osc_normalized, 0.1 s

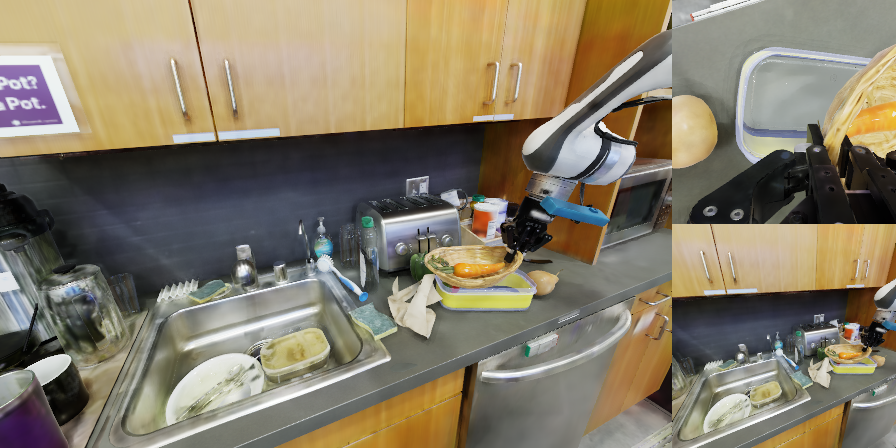R 431 -28 129, 10 29 -95, 28 91 30, 12. Camera -17 600 485, 89 -30 -34, -34 -94 -6

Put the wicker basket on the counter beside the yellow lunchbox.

[-0.002, -0.001, 0.015, 0.000, 0.000, 0.000, 0.99]
